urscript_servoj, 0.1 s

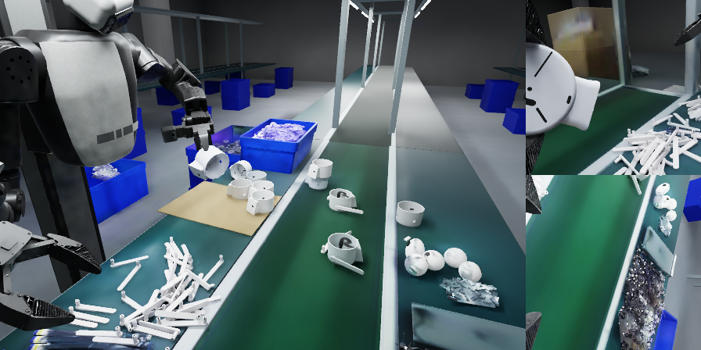R joints 3 -8 -47 -129 32 47 94, 379 -446 258, 75 31 -58, 38 -92 0, 92. L joints 42 69 4 -140 -52 -10 -2, 314 83 273, 51 -80 -30, -9 30 -95, 82. Camera 730 -727 607, -27 88 -39, 96 29 -1
servoj([0.0496, -0.1364, -0.8221, -2.2528, 0.5580, 0.8256, 1.6325]) # right
rq_move(0) # right
servoj([0.7345, 1.2049, 0.0771, -2.4381, -0.9029, -0.1728, -0.0406]) # left
rq_move(29) # left

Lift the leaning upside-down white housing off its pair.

servoj([0.7383, 1.2087, 0.0780, -2.4405, -0.8991, -0.1822, -0.0443]) # left
rq_move(143) # left
